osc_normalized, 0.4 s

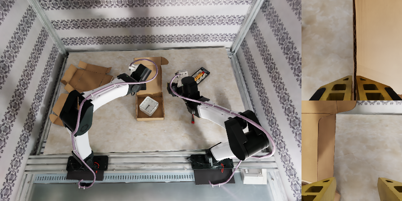R 377 -138 146, 83 32 -46, 29 -95 -14, 45. L 397 65 126, 64 6 -77, 6 -100 -3, 1. Camera -169 -28 936, 49 2 -87, -1 -100 -2

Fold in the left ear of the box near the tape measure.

[0.217, -0.120, 0.168, 0.081, 0.160, 0.263, 0.03, 0.000, 0.000, 0.000, 0.000, 0.000, 0.000, 1.00]
